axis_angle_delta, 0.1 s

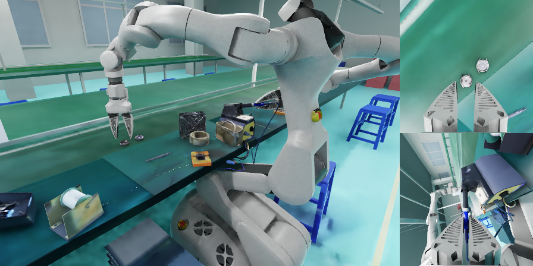R 162 -122 189, 46 87 -19, -32 -4 -95, 14. L 593 324 47, 0 1 -100, -69 -72 0, 56. Camera -287 745 462, 62 -67 -40, -73 -69 1

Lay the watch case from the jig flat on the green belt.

right position: 0.1 0.0 -0.1; rotation: 0.01 -0.81 -0.59 0.7; gripper: 0.0
left position: -0.6 -0.1 0.0; rotation: -0.02 0.00 -1.00 2.7; gripper: 5.7
